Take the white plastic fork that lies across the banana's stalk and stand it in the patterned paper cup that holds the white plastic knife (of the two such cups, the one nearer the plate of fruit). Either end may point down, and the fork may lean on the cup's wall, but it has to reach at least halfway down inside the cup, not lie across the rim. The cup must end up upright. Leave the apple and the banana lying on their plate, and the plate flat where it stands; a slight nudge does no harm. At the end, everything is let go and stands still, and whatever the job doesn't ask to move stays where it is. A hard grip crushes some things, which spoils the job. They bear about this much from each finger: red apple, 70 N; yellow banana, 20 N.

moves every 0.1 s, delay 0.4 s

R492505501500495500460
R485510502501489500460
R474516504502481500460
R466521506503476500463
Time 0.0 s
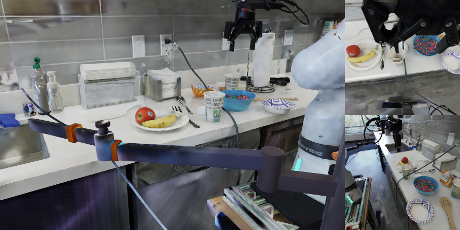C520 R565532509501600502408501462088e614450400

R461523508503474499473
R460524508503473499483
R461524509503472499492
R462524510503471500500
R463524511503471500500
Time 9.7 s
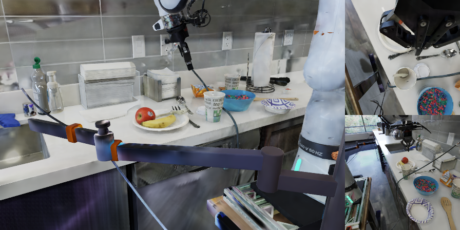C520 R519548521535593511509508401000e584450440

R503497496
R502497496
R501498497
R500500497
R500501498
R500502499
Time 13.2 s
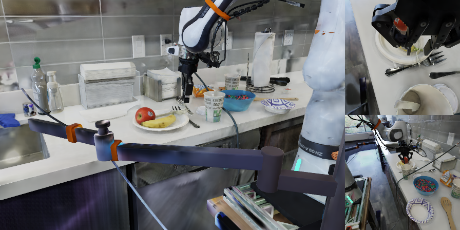C520 R514580516496599512511513401038e587449440

R497504507
R497504507
R498504506
R498503503
R497502501
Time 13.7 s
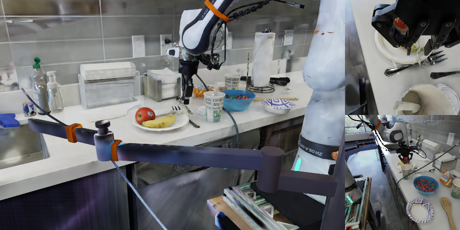C520 R513581516495599512511513401038e586450441

R497500500
R497499500
R498498501
R499498501
R500499501
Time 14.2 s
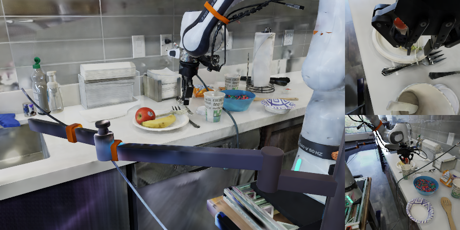C520 R513582518494599513512514402038e585450442

R500499501
hold
hold
hold
hold
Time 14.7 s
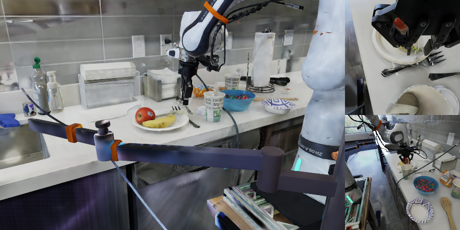C520 R513582518493599513512514402038e585450442

hold
R500503500500500499493
R498506501500499499493
R497508502500499499495
R496509502
R496510503
R496510504501498500500
R495510504
R495509504
R496510504
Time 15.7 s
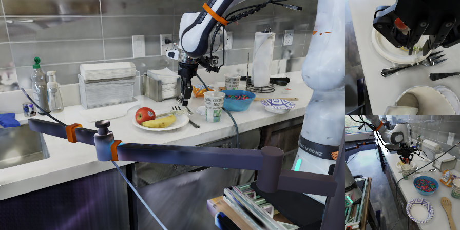C520 R512584518494599513512513402031e584451443

R496510504
R496510505
R496510505502498500500
R497510505
R497510504
